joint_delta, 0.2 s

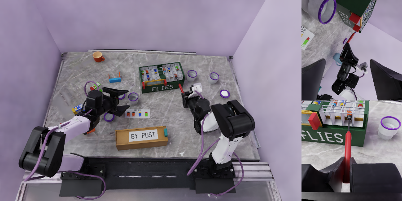R joints 14 103 20 75 -2 0, 393 -197 87, 95 28 -14, 28 -96 0, 12. L joints -17 77 28 21 19 -99, 326 116 146, 71 -55 -44, 52 -1 85, 82. Camera -164 16 965, 51 -3 -86, -1 -100 2

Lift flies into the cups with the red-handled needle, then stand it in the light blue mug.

R500500500499500500488 L500500500500500500499
